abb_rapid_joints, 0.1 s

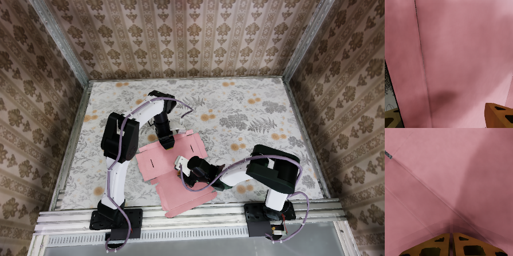R joints 64 103 33 28 1 0, 182 52 14, 35 66 -67, 89 -46 1, 0. L joints -26 126 100 -79 13 45, 306 110 55, -34 -9 -94, -88 -33 35, 48. Camera -146 25 935, 52 -3 -86, -5 -100 1
T_ROB_R: MoveAbsJ [63.7,102.6,33.0,28.1,1.0,-0.5], vmax, fine, tool0;
T_ROB_R: g_MoveTo 0.0;
T_ROB_L: MoveAbsJ [-26.5,125.9,100.0,-78.7,13.5,45.1], vmax, fine, tool0;
T_ROB_L: g_MoveTo 48.2;

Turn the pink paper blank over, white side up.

T_ROB_R: MoveAbsJ [64.8,103.4,32.8,25.7,0.2,-0.2], vmax, fine, tool0;
T_ROB_L: MoveAbsJ [-26.4,125.5,100.6,-79.2,14.4,44.9], vmax, fine, tool0;
T_ROB_L: g_MoveTo 47.5;
